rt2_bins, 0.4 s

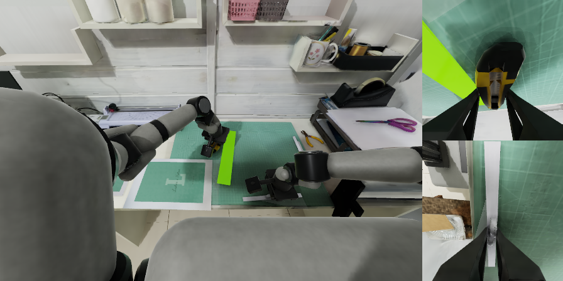R 312 -156 15, 0 -1 -100, 100 8 0, 13. L 572 29 22, 34 -16 -93, 40 92 0, 40. Base. Camera 63 61 547, 70 0 -72, 0 -100 0

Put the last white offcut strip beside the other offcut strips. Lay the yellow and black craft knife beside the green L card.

0 130 127 127 129 126 129 255 128 127 128 128 128 128 255 128 128 128
